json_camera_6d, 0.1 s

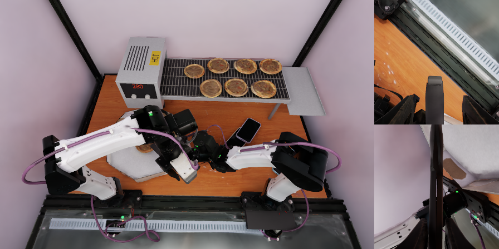R -83 134 751, -94 17 31, 33 76 56, 14. L -14 157 632, 33 75 57, -74 58 -34, 43. Camera 851, -2 -52 -85
{"right": {"position": [-0.083, 0.134, 0.751], "rotation": [0.141, -0.622, 0.770, 0.326, 0.764, 0.558], "gripper": 0.014}, "left": {"position": [-0.014, 0.157, 0.632], "rotation": [0.585, 0.312, -0.749, -0.742, 0.579, -0.339], "gripper": 0.043}}

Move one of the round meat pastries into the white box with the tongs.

{"right": {"position": [-0.081, 0.133, 0.746], "rotation": [0.128, -0.614, 0.779, 0.342, 0.765, 0.546], "gripper": 0.000}, "left": {"position": [-0.038, 0.140, 0.605], "rotation": [0.633, 0.315, -0.707, -0.689, 0.647, -0.328], "gripper": 0.050}}
